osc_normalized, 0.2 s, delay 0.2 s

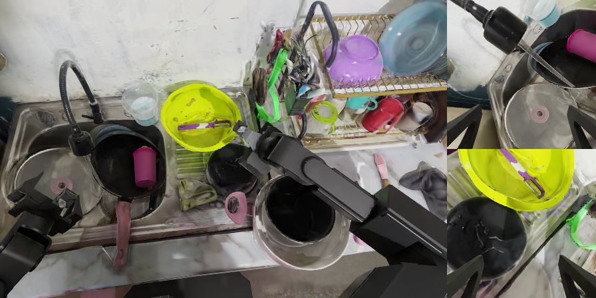R 441 -243 154, 55 19 -81, 69 -66 31, 77. L 377 233 167, 87 -11 -47, -44 -60 -67, 91. Camera 119 -74 823, 43 -12 -89, -14 -99 7

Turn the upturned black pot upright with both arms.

[0.008, -0.025, -0.025, 0.011, 0.005, 0.083, -0.29, -0.034, -0.084, 0.012, 0.170, 0.012, -0.169, -0.69]
